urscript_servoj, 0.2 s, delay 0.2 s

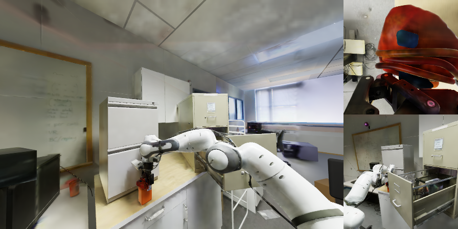R joints 9 48 13 -59 -2 104 107, 715 246 76, -8 12 -99, 100 3 -7, 88. Camera 46 496 545, 82 -58 2, -58 -82 -3
servoj([0.1550, 0.8295, 0.2277, -1.0383, -0.0407, 1.8079, 1.8660])
rq_move(0)

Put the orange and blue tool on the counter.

servoj([0.1404, 0.7910, 0.2264, -1.0426, -0.0340, 1.7754, 1.8553])
rq_move(1)
